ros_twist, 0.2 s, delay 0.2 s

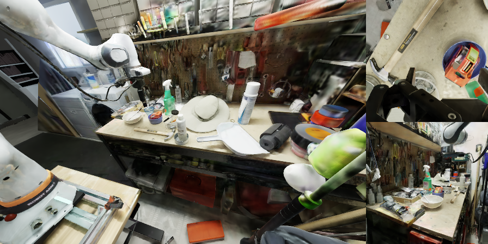R 501 -195 176, -1 -6 -100, 81 58 -5, 88. Camera -24 -616 449, 78 27 -57, 28 -96 -8

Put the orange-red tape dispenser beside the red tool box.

twist: {linear: {x: 0.066, y: -0.018, z: -0.055}, angular: {x: 0.04, y: -0.03, z: -0.49}}
gripper: {position: 0.088}
